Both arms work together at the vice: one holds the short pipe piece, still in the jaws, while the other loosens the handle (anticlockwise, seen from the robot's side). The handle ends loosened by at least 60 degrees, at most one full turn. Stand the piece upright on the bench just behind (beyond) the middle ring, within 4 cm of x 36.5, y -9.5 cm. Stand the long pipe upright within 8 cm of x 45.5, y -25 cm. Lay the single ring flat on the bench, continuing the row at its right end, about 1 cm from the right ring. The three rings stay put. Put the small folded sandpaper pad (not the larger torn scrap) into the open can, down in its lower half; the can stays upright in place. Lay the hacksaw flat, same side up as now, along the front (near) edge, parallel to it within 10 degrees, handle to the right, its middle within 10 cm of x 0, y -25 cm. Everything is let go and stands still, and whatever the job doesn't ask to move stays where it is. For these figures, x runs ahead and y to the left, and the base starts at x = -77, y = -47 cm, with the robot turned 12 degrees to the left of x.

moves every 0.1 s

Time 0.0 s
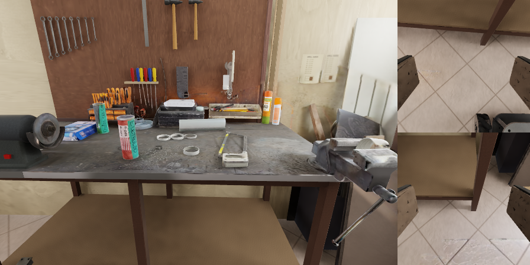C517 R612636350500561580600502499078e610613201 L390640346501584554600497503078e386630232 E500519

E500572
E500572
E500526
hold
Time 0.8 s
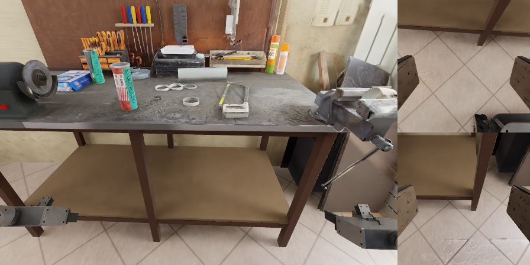C532 R612634345499561579600501500078e612610197 L395638342504584555600495500078e387628229 E500531

L555497529502512494500e506508536
L571493535503516493500e509508545
L585488536503520493500e513507555
L597481535503522493500e517504563
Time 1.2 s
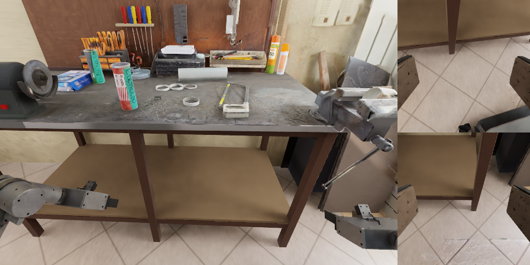C532 R612634345499561579600501500078e612610197 L427635357526581553596486475078e391631249 E500531

L605475530503524494500e521499567
L609468523504525495500e525493569
L610463515505526496500e527486569
L609460506505526498500e530479569
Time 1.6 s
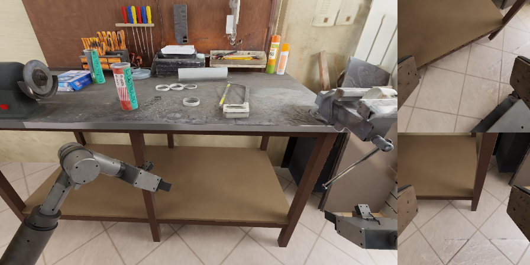C532 R612634345499561579600502500078e612610197 L467624366548576544581482444078e400629275 E500531

L603458497505525500500e533472566
L594458489505524501500e535467561
L584460484505523503500e535463554
L575462481506521504500e534459549
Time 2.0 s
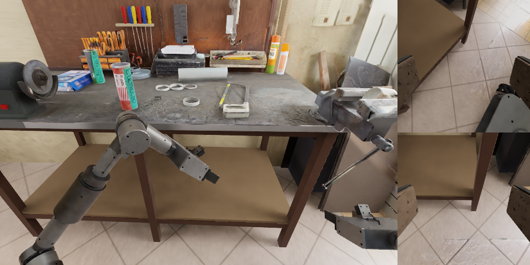C532 R612634345499561579600502500078e612610197 L512606362560575527553488416078e415613303 E500531

L564466479505517505500e532459540
L552472479505514505500e529461532
L542475481505512505500e525465525
L531480484504510504500e521470519
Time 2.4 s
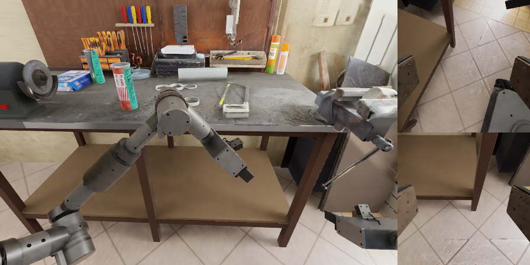C532 R612634345499561579600502500078e612610197 L533595354559578520535497406078e426598316 E500531

L522486489503507503500e515478512
L513492493502504502500e509487507
L505497497e503495503
hold
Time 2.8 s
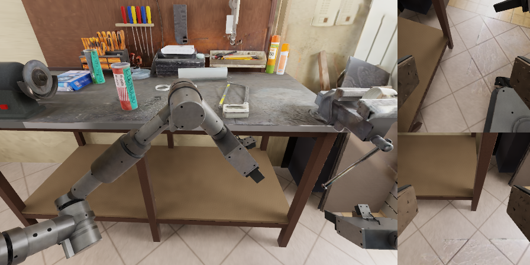C532 R612634345499561579600502500078e612610197 L538592351558579518530500405078e429593319 E500531

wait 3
B504496495
B507493490
B511490486
B513488484
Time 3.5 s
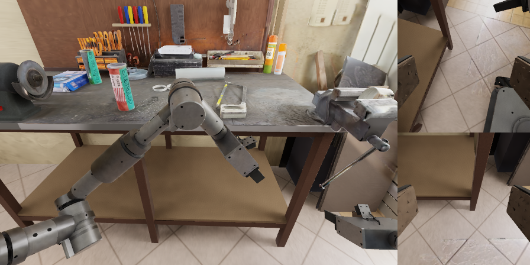C532 R612634345500561579600502499078e612610197 L539592351558579518529500404078e430593320 E500531

B514487483
B514487483
B514487483
B514487482
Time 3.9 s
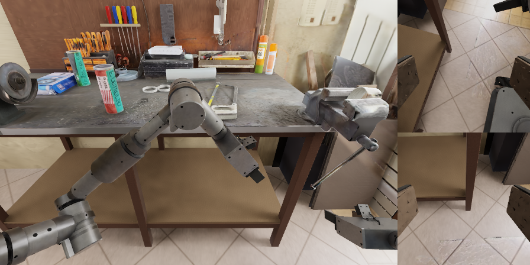C532 R612633341502561579600502497078e608609193 L538591349559579516527500404078e429592320 E500531

B513487482
B513487482
B513487482
B514487482
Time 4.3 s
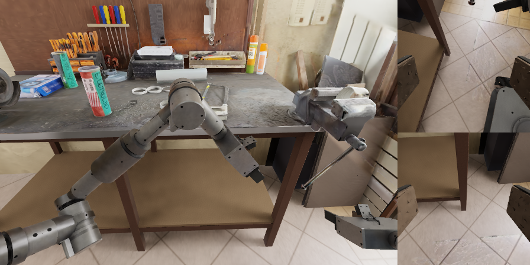C531 R614635344501561579600502498078e612612196 L541593351559579517528500404078e431594321 E500531

B514487483
B514487483
B513487483
B513487483
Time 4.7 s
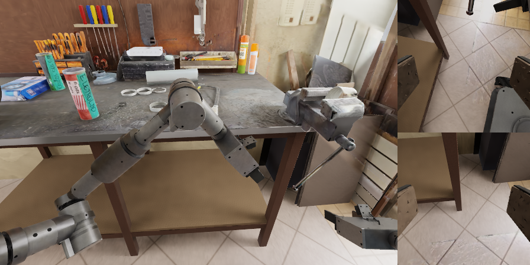C532 R612632342501561579600502497078e609609194 L539591350559579517527500404078e429591320 E500531

B513487482
B514487482
B514487482
B514487482
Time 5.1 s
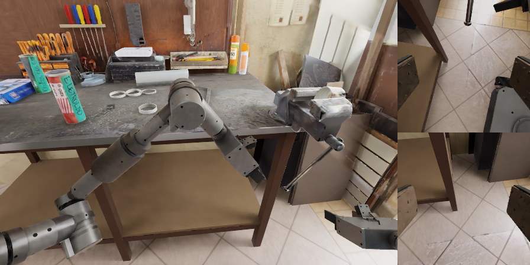C532 R612633343501561579600502497078e609610195 L539591350559579517528500404078e429592321 E500531

B514487482
B513487483
B513487483
B513488483
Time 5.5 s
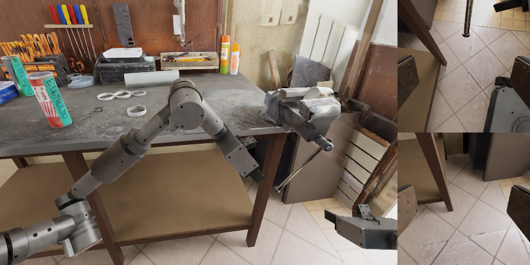C532 R614636342502561579600502497078e610613194 L540595350559579517527500404078e431595321 E500531

B514488482
B514488482
B514487482
B514487482
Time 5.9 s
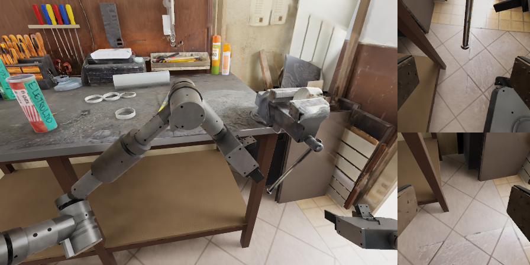C532 R613632339501561579600502497078e610609191 L539591347559579517528500404078e430592317 E500531

B513487483
B513487483
B513487483
B514487482
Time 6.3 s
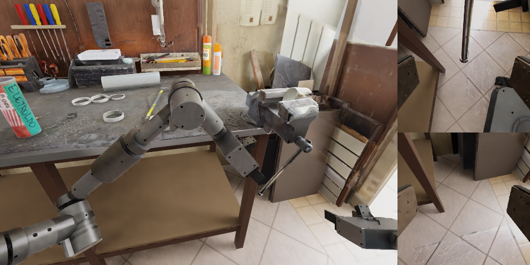C532 R612633343501561579600502497078e609609194 L539591350559579517528500404078e429592320 E500531

B514487482
B514487482
B514487482
B510491487
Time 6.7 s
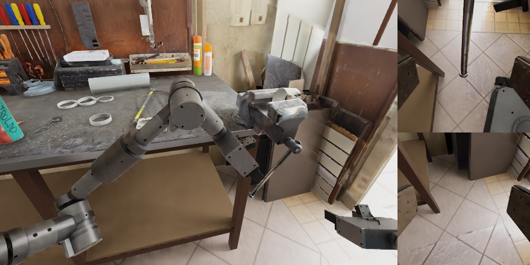C532 R609635347501561579600502497078e606611198 L535593354559579517528500404078e425594324 E500531

B507495493
hold
hold
hold
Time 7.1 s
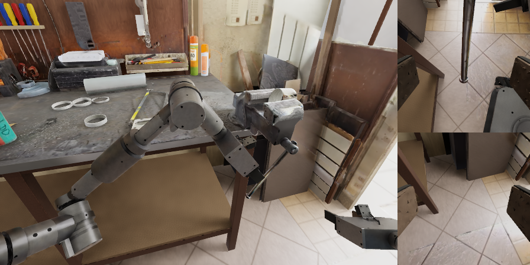C532 R612633343501561579600501498078e611610195 L539592350559579517528500404078e430592320 E500531

hold
R500500500e502500500
R502499502501499498500e507498499
R504498504502497497500e514496498
R506497506503496496500e521494498
R508496507505495494500e527491497
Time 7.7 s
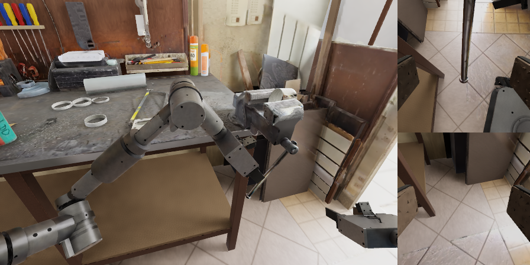C532 R614631346500557582600496503078e618608194 L539592350559579517528500404078e430592320 E500531

R510494508506493492500e534487497
R511493509505492492500e540485499
R511492510506491491500e544481501
R512490510507490490500e547476501
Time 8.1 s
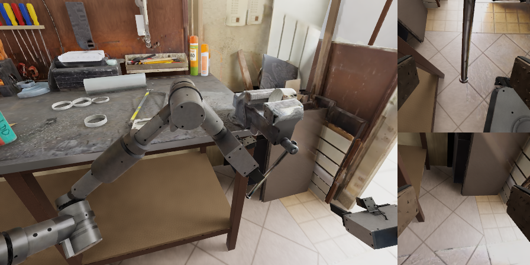C532 R618628349497550587598484512078e632602194 L539592350559579517528500404078e430592320 E500531

R513489510507490489500e550470503
R513487510508489489500e553465507
R513486510508489489500e553459510
R513483511508488489500e553454515
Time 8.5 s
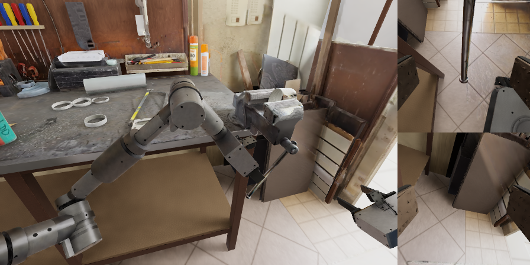C532 R624622354490540591591466525078e654588196 L539592350559579517528500404078e430592320 E500531

R512481511508488488500e551449519
R512478512508488488500e549443524
R511476513509487488500e544439528
R510474513509487489500e538436533
